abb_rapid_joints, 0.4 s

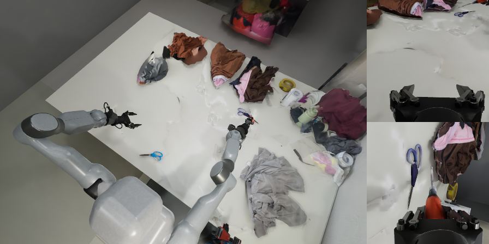R joints 23 83 -123 30 57 -18 2, 916 -228 119, 88 -15 -45, 47 12 87, 34. L joints 66 43 12 -114 -101 -15 21, 418 412 220, 66 -34 -67, -47 -89 0, 88. Camera 120 -162 1367, 36 25 -90, 57 -82 0
T_ROB_R: MoveAbsJ [23.3,83.0,-122.8,29.9,56.9,-18.0,2.0], vmax, fine, tool0;
T_ROB_R: g_MoveTo 34.4;
T_ROB_L: MoveAbsJ [66.5,43.3,11.9,-114.1,-100.5,-15.3,21.0], vmax, fine, tool0;
T_ROB_L: g_MoveTo 88.3;

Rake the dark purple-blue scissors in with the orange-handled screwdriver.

T_ROB_R: MoveAbsJ [23.3,83.0,-122.9,29.7,56.8,-18.0,2.1], vmax, fine, tool0;
T_ROB_R: g_MoveTo 0.0;
T_ROB_L: g_MoveTo 89.4;
